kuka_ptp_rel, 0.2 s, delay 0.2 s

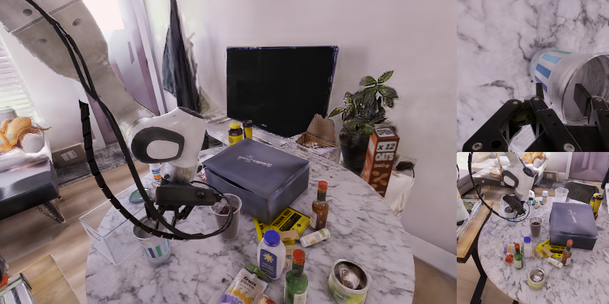R joints 15 16 -12 -141 23 136 -76, 384 59 105, -33 20 -92, -79 48 38, 42. Camera 160 -411 579, 66 59 -47, 62 -78 -9

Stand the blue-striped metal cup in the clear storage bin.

PTP_REL {A1 -0.06, A2 -0.01, A3 0.09, A4 0.00, A5 -0.03, A6 0.01, A7 0.02}
GRIP(38.5)
